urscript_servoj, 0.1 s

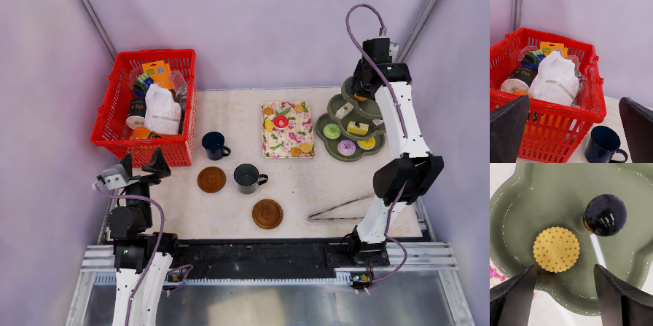R joints 2 104 116 -58 23 20, 455 -340 291, 64 -35 -69, -46 -89 3, 56. L joints -6 5 27 -3 -14 -10, 206 323 345, 94 15 31, 7 -97 25, 86. Camera -170 27 954, 49 3 -87, 0 -100 -4
servoj([0.0389, 1.8082, 2.0165, -1.0193, 0.4001, 0.3527]) # right
rq_move(89) # right
servoj([-0.0963, 0.0804, 0.4761, -0.0490, -0.2401, -0.1799]) # left
rq_move(0) # left

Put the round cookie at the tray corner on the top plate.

servoj([0.1135, 1.8029, 2.1283, -1.1615, 0.5154, 0.5067]) # right
rq_move(91) # right
